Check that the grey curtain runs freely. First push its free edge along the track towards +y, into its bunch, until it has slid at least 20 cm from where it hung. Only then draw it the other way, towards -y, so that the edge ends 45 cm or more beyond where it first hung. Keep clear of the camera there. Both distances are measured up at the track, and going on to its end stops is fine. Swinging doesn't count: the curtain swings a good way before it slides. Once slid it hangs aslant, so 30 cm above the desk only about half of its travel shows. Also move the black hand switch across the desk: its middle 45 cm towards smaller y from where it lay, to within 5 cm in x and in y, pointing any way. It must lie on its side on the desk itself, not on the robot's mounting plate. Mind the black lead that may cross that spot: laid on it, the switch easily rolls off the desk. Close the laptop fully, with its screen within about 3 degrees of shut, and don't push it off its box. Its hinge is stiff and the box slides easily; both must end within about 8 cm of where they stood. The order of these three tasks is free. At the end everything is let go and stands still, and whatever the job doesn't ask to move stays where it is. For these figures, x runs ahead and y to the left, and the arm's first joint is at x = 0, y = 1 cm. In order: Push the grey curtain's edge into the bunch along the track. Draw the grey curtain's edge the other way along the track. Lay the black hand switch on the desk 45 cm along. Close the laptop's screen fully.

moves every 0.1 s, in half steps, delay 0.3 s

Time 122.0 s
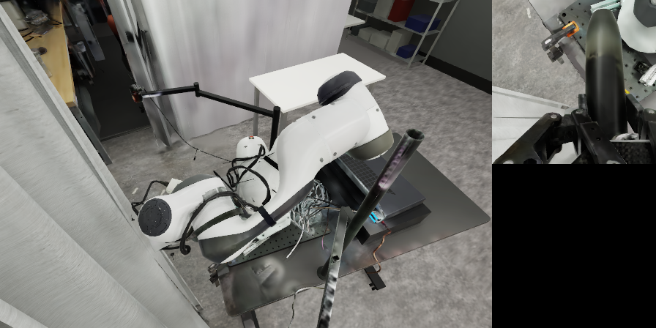C548 R463680341507591542596506471041e563590365

hold
R493500507498504500490e496496498
R476500526498510498490e479484486
R451502560496520496490e454464472
R425506602495532492490e419440459
R411520647489544485490e379418455
R416540695488554481490e343404462
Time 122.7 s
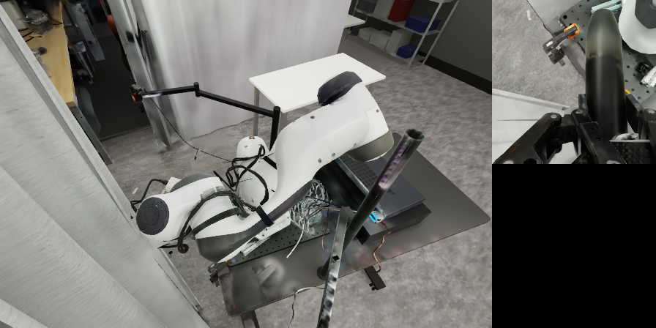C548 R461679345508590543595507468041e560588363

R441564738484562476490e315400482
R486588770482568472490e296404510
R507576691484550478490e345432522
R551590693482552478490e347444549
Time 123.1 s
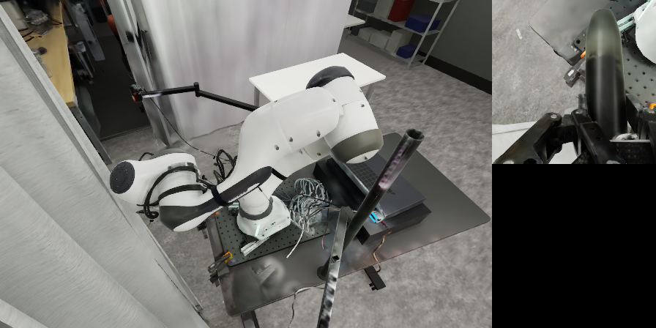C548 R447680372522590537583502445041e545579357

R599602699484554478490e355456573
R659616723482564478490e357466600
R635596656483548484490e392478585
R673606628479550482490e404486604
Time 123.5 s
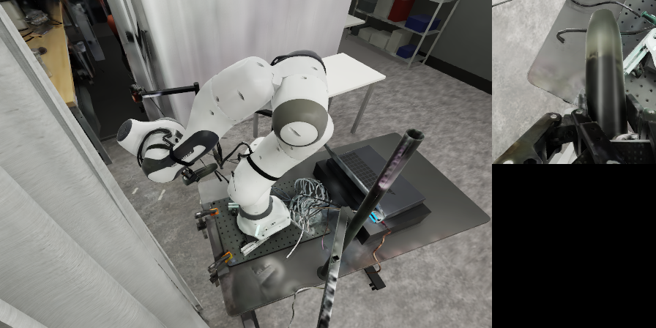C548 R453691408542588523563490423041e522569360

R703608592479548482490e422496616
R742610574479552482490e437504627
R683586540483538488490e457506599
R678582508481536490490e471512596
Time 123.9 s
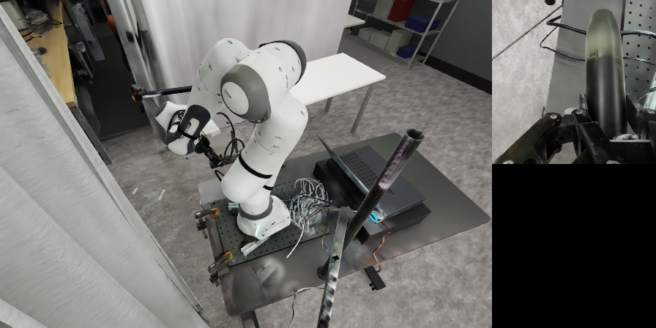C548 R479704434554584502537479409041e508566373

R658570484483530492490e482514585
R647560475485526493490e491514576
R613546472488520497490e495512556
R560530477492510499490e497508534
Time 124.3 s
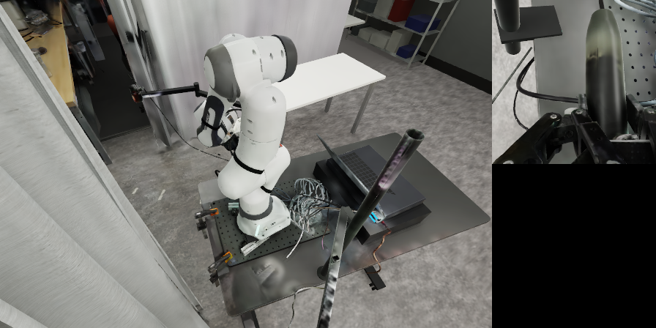C548 R510716440559579483514469406041e502567387

R519518486
R499510490
R493506491
R493506489
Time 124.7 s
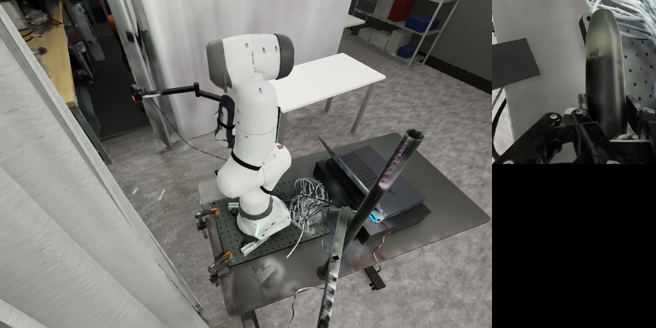C548 R525721438559576473504465407041e501569394

R493506489
R493506489
R495504488
R497504490
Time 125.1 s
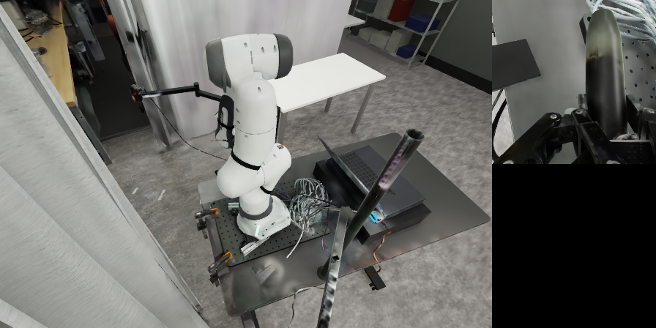C548 R525721438559576474504465407041e501569395

R499502492
R498500496
hold
hold
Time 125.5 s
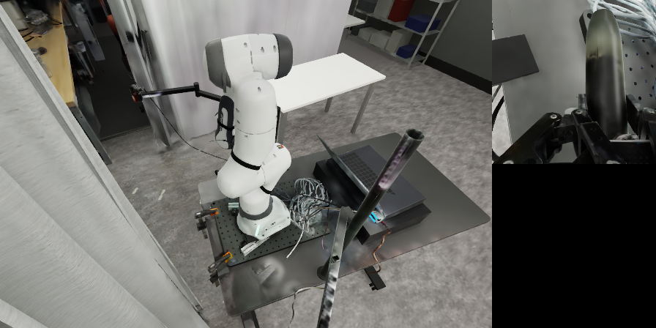C548 R524722437559577474505464407041e501569395

hold
hold
hold
hold
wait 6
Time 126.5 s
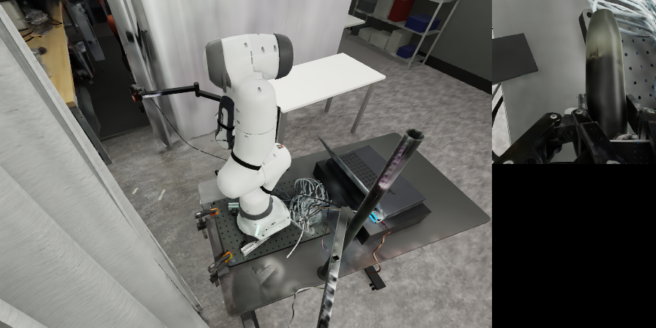C548 R524722437558577474505464407041e501569395

hold
R498530498
R496558498
R496566498
R486574499
R476574500501504494490
R469566505501504494490
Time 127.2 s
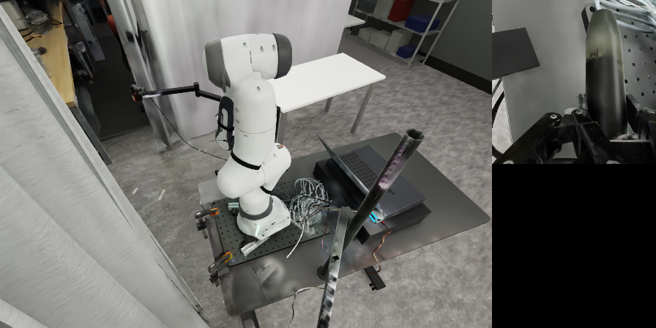C548 R523726436557578474507464407041e499570398

R461550507501502494490
R459536506501502494490
R461524507501502494490
R465518505503504494490
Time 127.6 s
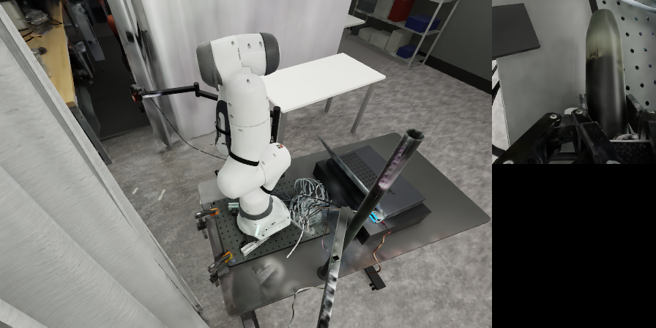C548 R520733435556578474507464407041e493573405

R472514504503504494490
R476512500501504494490
R476512498501504494490
R476512498501504494490
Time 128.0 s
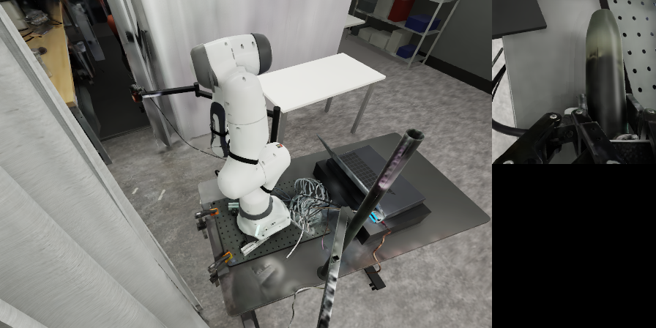C548 R515735436556578474507464407041e490575407

R480510498501504492490
R486510499501504492490
R492510497499504492490
R496510498499504492490
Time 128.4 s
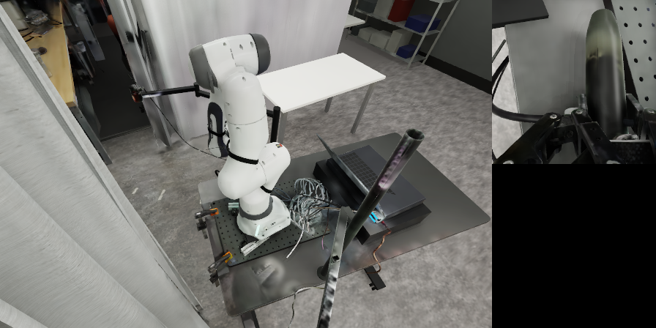C548 R512735436556579474508465407041e489575407

R498508498499502492490
R498508498499502492490
R498508498499502494490
R498506500
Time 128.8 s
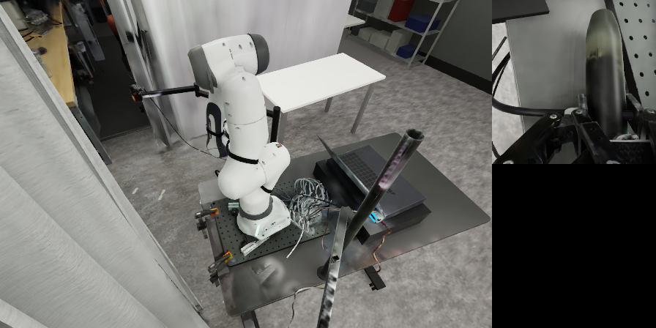C548 R511735436556579474507464407041e488575407

R500504500
hold
hold
hold
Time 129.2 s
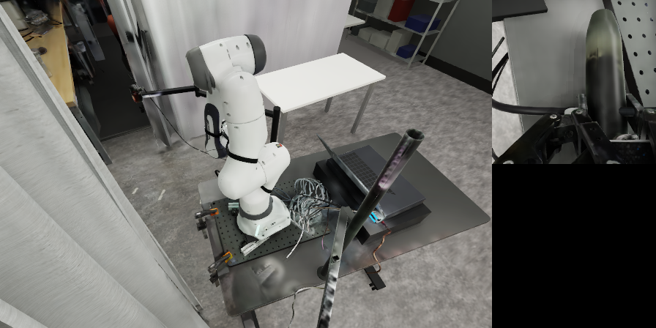C548 R510737436558577473505464407041e486576409

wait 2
R500502500
R500508500
R500514500
R500520500
R500524500
R498528502
R496530502
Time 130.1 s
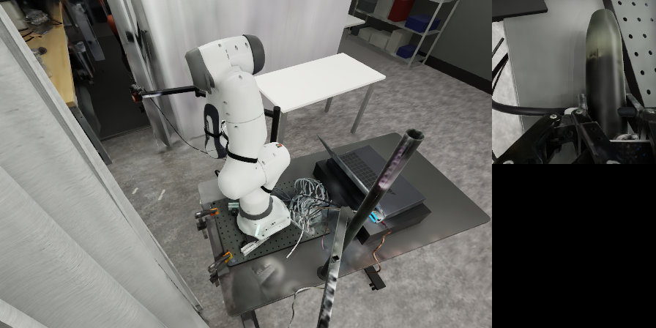C548 R511737435559576473505463407041e485577410

R496530504
R496532504
R500500500500500500490
hold
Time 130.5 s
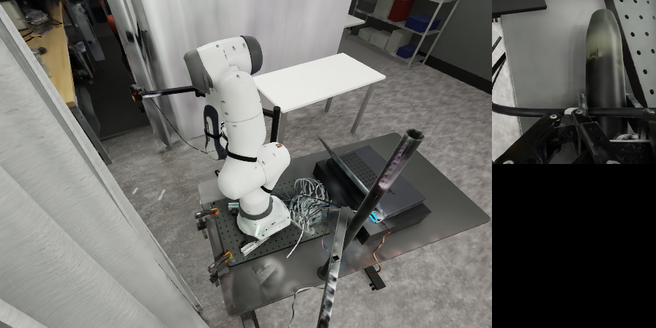C548 R511739435559576472504463407041e484578412

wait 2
R500500500500500500519
R500500500500500500519
R500500500500500500519
R500500500500500500512
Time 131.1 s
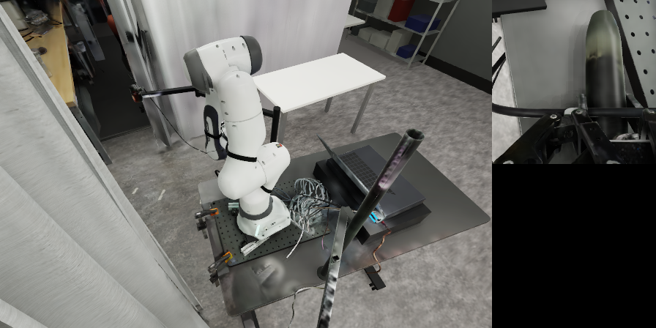C548 R511739435559576472504463407041e484578412

hold
hold
hold
hold
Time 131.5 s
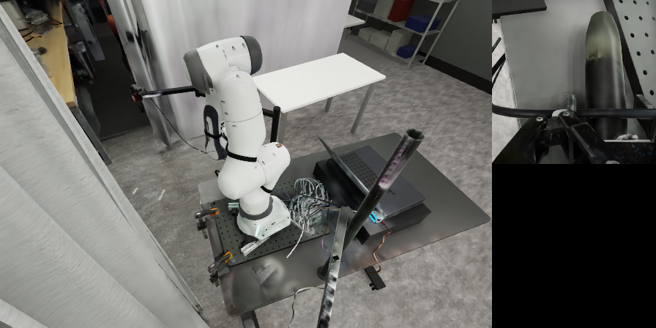C548 R511739435559576472504463407060e484578411

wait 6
R490490503
R481478508
R460440519
R441404529
R445366527
R456344520501496506500
R473334510501496508500
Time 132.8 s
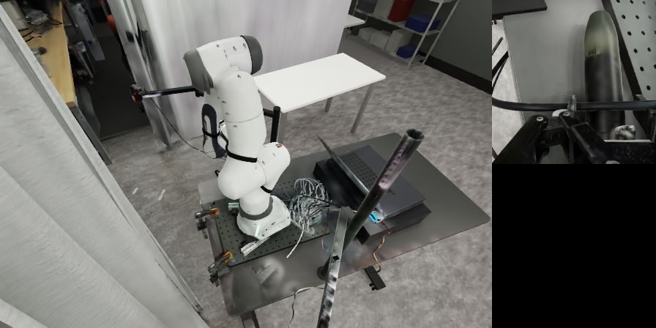C548 R507734437560575472502463407059e486576407

R486330501499496508500
R490332495499496508500
R491336493499494510500
R491386493499494510500
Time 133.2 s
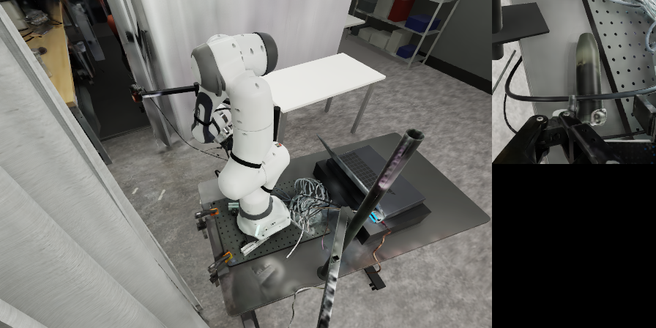C548 R503712441561575472501464407059e496569392

R491434493499494508500
R495474493497494506500
R495496493496494504500
R497504492496496502500
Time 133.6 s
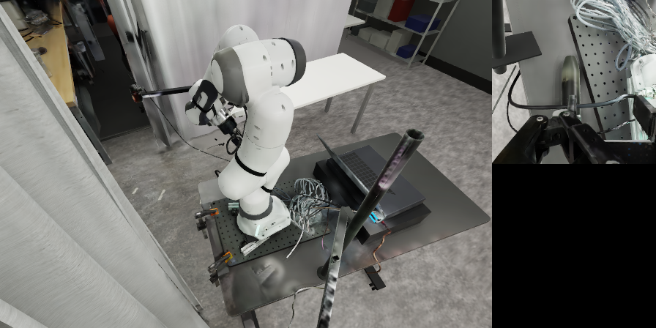C548 R502692441559576474502466406059e507566378

R495504493496496502500
R496504496
hold
hold
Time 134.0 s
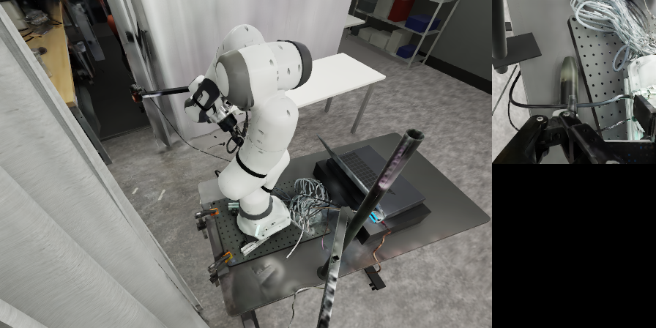C548 R502691441559577474504465406059e509566375

hold
hold
hold
R510492505504506500500e507500495
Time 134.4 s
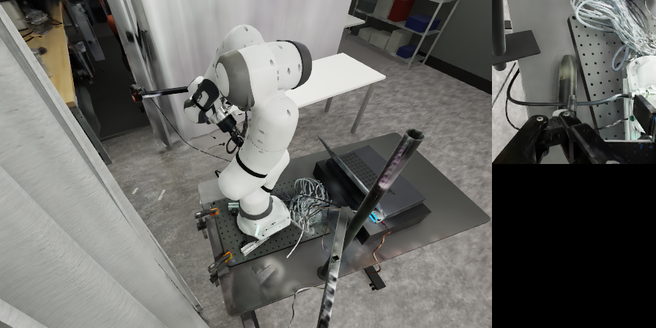C548 R501691440559577474505464407059e509566375

R537470517512518497500e516500479
R578436531525538490500e526502456
R631394540542562482500e535506425
R682356536555582471500e538512393
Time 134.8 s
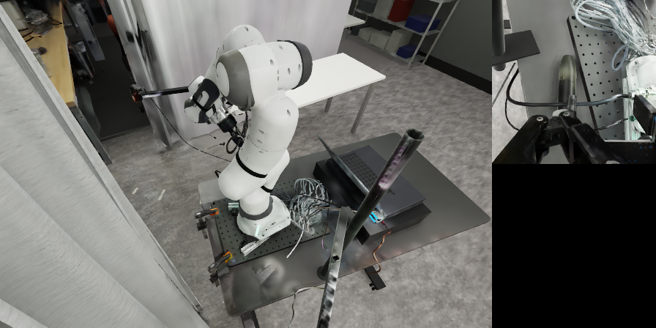C548 R502691440558577473503464407059e510566374

R720328511566598462500e528520366
R665366497551572468500e516518391
R672358465554578463500e498524383
R679350431554588453500e478530382
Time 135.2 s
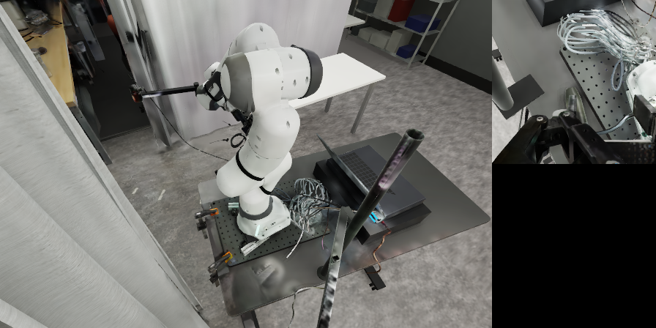C548 R524675445556576467466484407059e514567365

R694334399557600445500e456536380
R642374420542574458500e460528410
R619382408538568459500e451530419
R594398410532560459500e449526437
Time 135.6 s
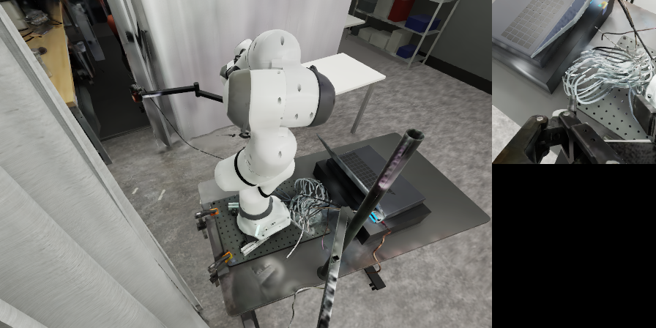C548 R551654437553575460430513430059e514570350

R575414424525550462500e454520454
R548440452517532471500e464514473
R526462478510518479500
R515474493504510482500
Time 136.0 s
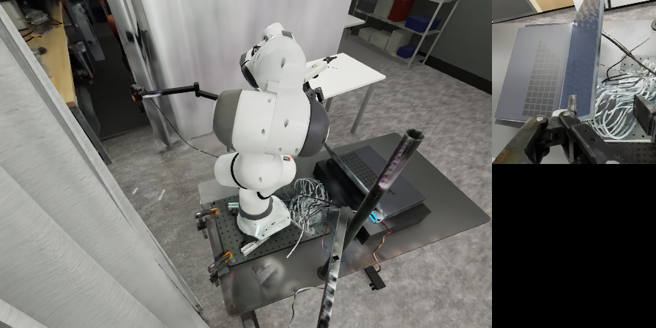C548 R567640423550574456415533459059e509574339

R512480499501506484500
R514480501501506484500
R514482501501504484500
R512486501499504488500
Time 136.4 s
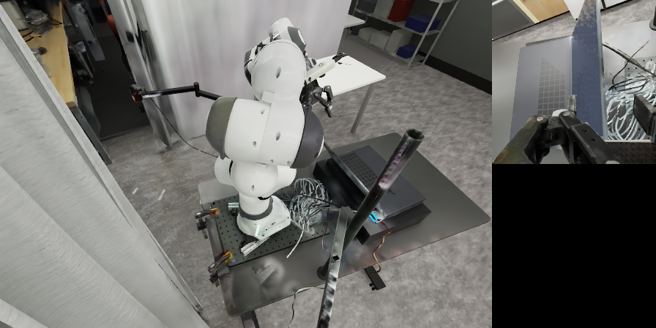C548 R568638420549575455414536465059e507576335

R508492501499502492500
R506496501
hold
hold
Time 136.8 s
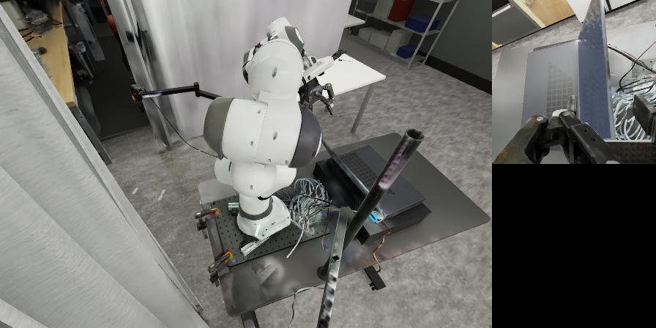C548 R570635420553572455415542467059e506576336

hold
hold
hold
R501528494499502494481
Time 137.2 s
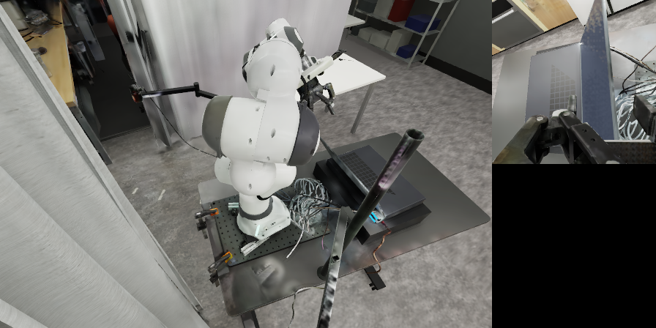C548 R570635420554571454416543467059e506575336

R503558486497504486481
R505572484496504482483
R507590485496504478493
R511596485496504478500
R511590487498502480500
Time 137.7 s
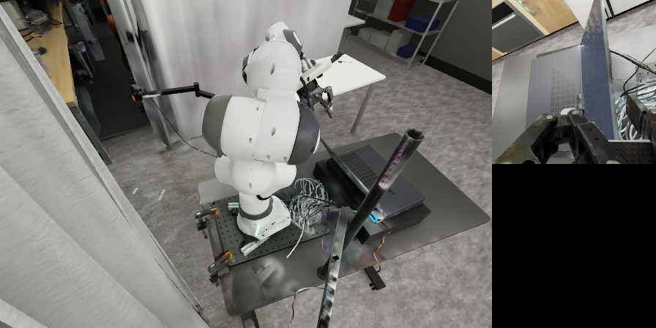C548 R571640419556567452417546469039e505575338

R518584496499502486500
R524574504501500492500
R527564508
R527556508
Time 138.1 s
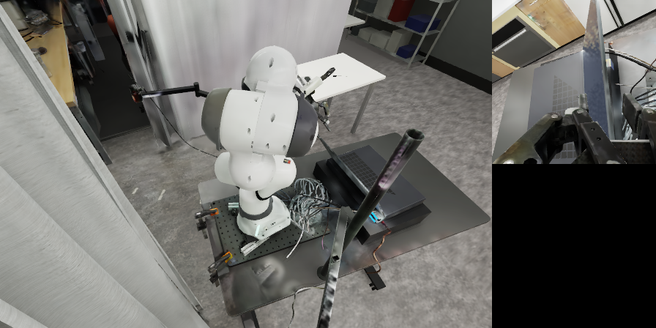C548 R572652416561560448421554469039e505573341

R521548508
R517542508
R515536507
R514532505
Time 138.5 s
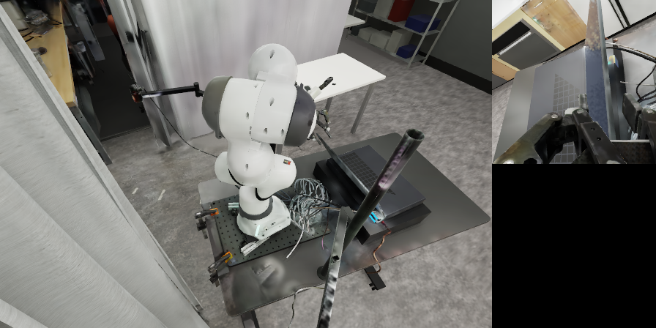C548 R576659417563558448423555469039e505571347

R514532505
R514530505
R512532505
R510528503
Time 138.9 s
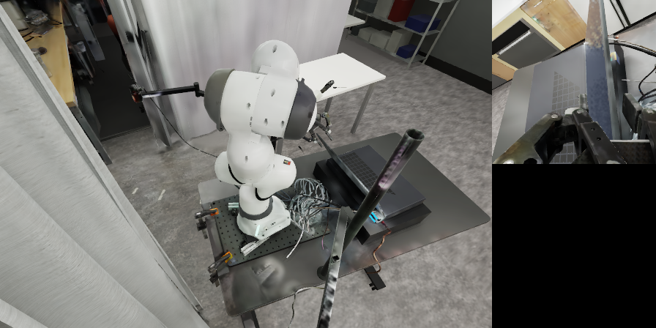C548 R578662418563558448423555469039e506570350

R506522503
R504518502
R504514502
R504514502
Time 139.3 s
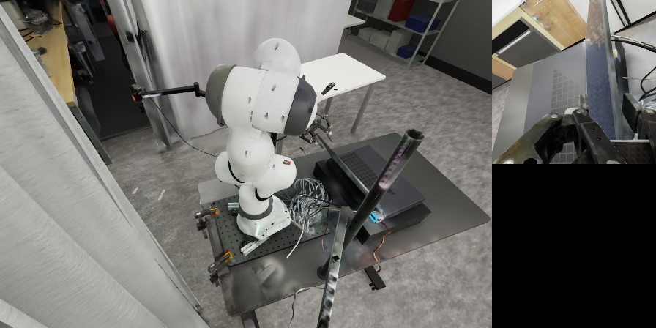C548 R579664419563558447423555469039e506569352

R502512500
R502512500
R500508498
R498504500
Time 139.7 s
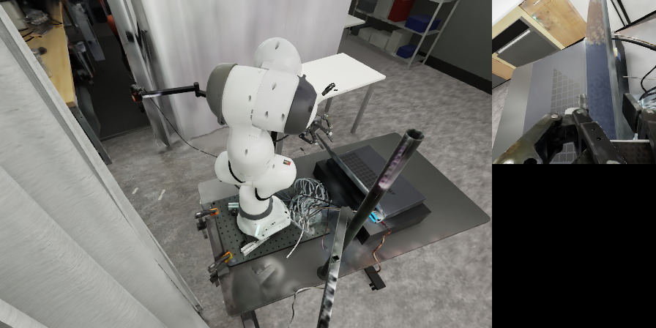C548 R579665419562558448423555469039e506569353

hold
hold
hold
hold
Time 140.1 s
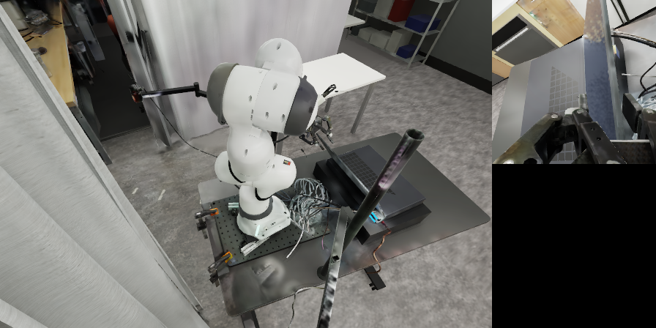C548 R580666419562559448422555469039e507569353

R498498500500500498461
R498498500500500498461
R498498500500500498464
R498498500500500500474
R498498500500498500484
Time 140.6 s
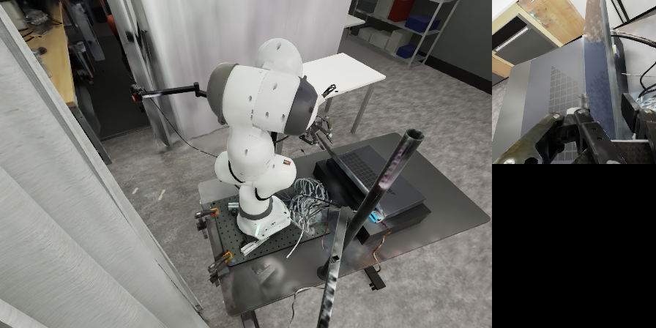C548 R580666419562559449422555470027e507569352

R500494502500500500493
R502494502500500500494
R502494502500500500494
R502494502
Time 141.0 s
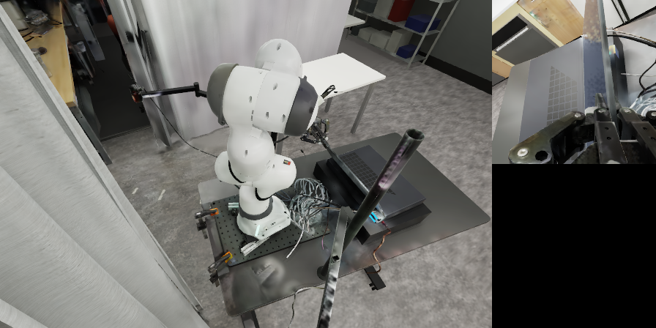C548 R579667419562559449423555470006e507569352

R502494502
R502494502
R502494502
R502494502
R502494502
R502494502
R502494502
R525484512493500513494
R550472521487500529494
R574462529482500541494
R587462534478502548494
R595468537475502550494
R599474537474504550494
R603484539472504550494
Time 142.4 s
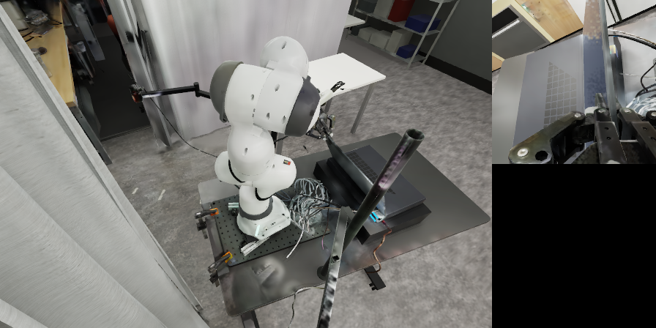C548 R585662421554566448416542466006e509568356

R605490539470504550494
R609498542470502550494
R611504542469502551494
R611512542469502551494
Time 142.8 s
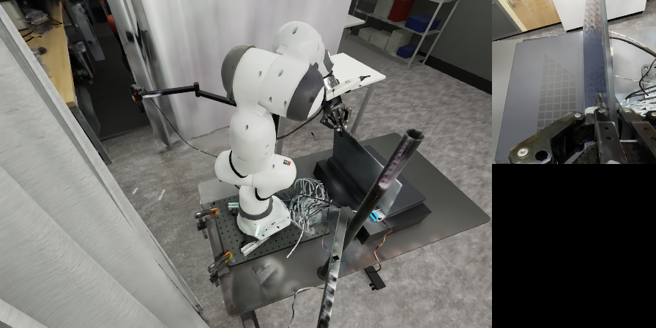C548 R597657426537573442409517463006e514567369

R613518544467502551494
R587520534475502536494
R584526531475502534494
R576528527477500532494
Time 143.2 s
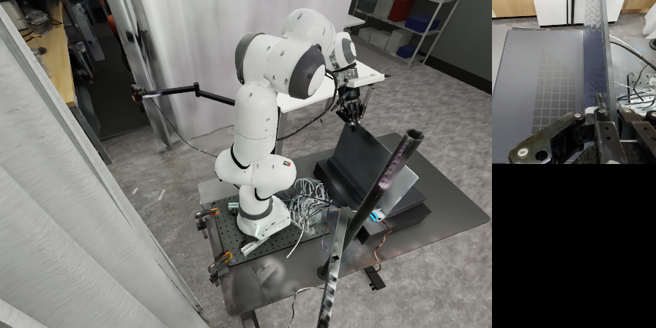C548 R609656431519574435408490462006e520569390

R572528522477500534494
R557524517482500526494
R551526515482500522494
R545528512484500521494
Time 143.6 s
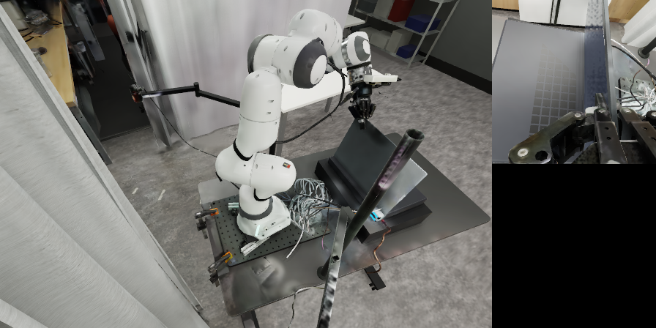C548 R618658435509571430411474463006e526575407

R541528510484500521494
R537528509486500519494
R534530507486500519494
R532530507488500517494
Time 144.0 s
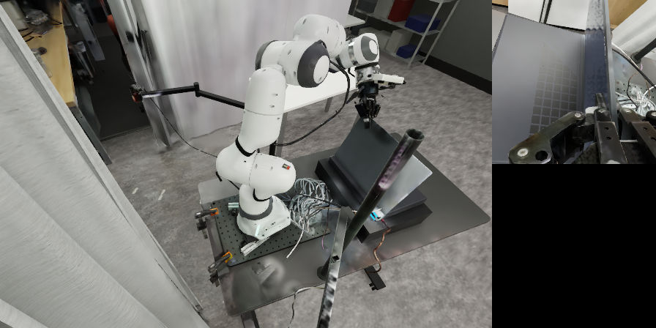C548 R623659437503568427413466464006e531582415

R532530507488500517494
R532532507488500517494
R526530504489500515494
R520528502491500513494
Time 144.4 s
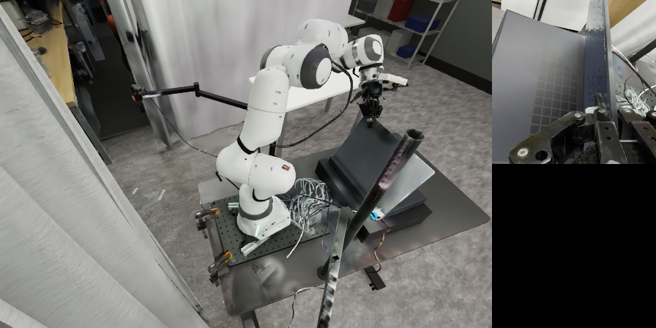C548 R626660438499566425415460465007e535586420

R514528499493500509494
R510526497493500509494
R508526497493500507494
R508524495493500507494
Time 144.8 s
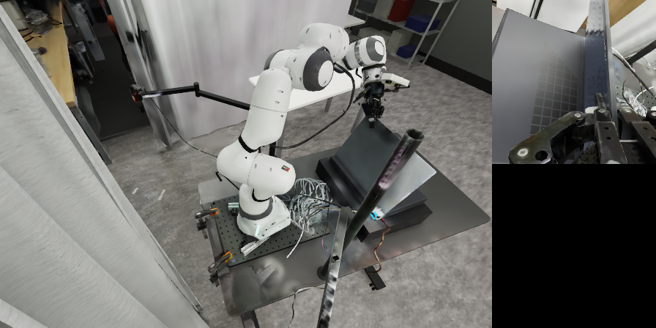C548 R628661439497564424416457466007e538590423

R507522495495500508494
R505518494495500506494
R501518494
R499516492
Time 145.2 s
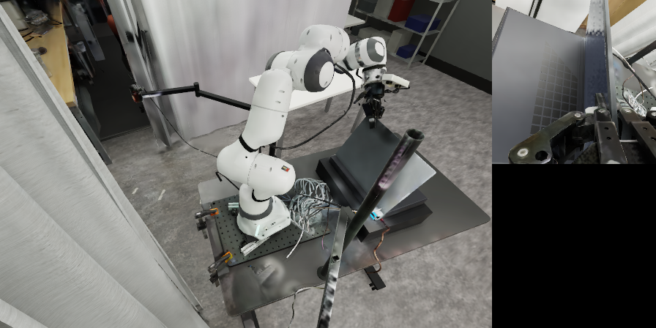C548 R629662440497564423417455467007e539591424

R497516492
R495514492
R495514492
R495514492
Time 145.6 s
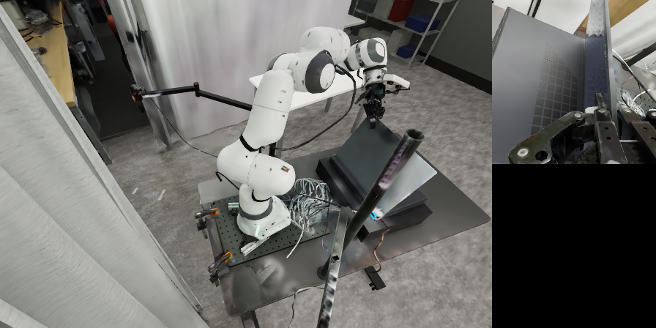C548 R630662440496563422418453467007e540593425

R499518494500502500540
R504520496500502500540
R516526499502502500540
R523526512506504497540
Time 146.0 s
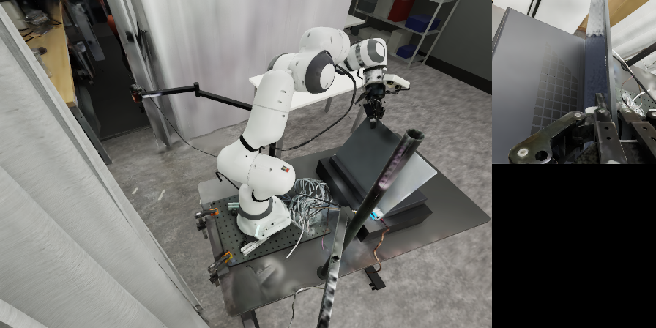C548 R630662440496562422418453467008e541594425

R536526523515506489540
R546530530526508482540
R565540536534510477540
R581550539541510471533
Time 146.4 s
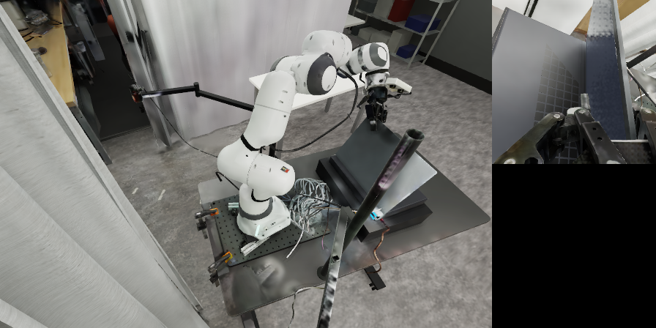C548 R633665438494561421419451468046e543596426

R589560542545512468523
R590570546545514468514
R567562542537512473505
R566572544539512473500
